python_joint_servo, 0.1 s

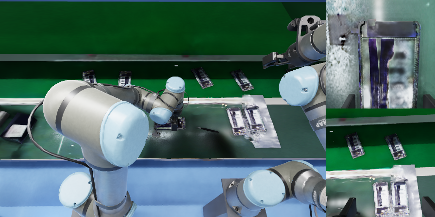R joints -74 -55 -112 -77 83 16, 375 -385 412, 47 -1 -88, -2 -100 0, 87. L joints -118 -108 -121 -41 89 -118, 368 -31 11, 0 0 -100, 100 0 0, 88. Camera -138 32 928, 54 -1 -84, -1 -100 1
right.servo_j([-1.291, -0.954, -1.955, -1.352, 1.452, 0.272])
right.gripper.move(0.087)
left.servo_j([-2.061, -1.884, -2.111, -0.719, 1.545, -2.064])
left.gripper.move(0.088)

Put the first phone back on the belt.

right.gripper.move(0.088)
left.servo_j([-2.061, -1.897, -2.115, -0.703, 1.545, -2.071])
